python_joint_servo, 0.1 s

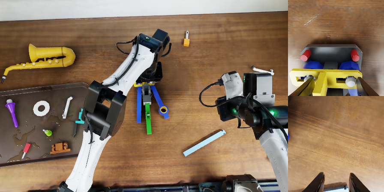R joints 0 63 51 -49 -7 -11, 272 -225 173, 47 13 -87, 26 -97 0, 28. L joints -31 142 125 -73 -1 -33, 417 7 46, 1 2 -100, 5 -100 -2, 46. Camera 27 35 890, 36 -1 -93, -4 -100 0
right.servo_j([-0.003, 1.106, 0.893, -0.864, -0.126, -0.196])
right.gripper.move(0.028)
left.servo_j([-0.545, 2.475, 2.189, -1.271, -0.022, -0.572])
left.gripper.move(0.046)

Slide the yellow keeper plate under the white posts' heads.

left.servo_j([-0.546, 2.484, 2.187, -1.264, -0.010, -0.573])
left.gripper.move(0.041)
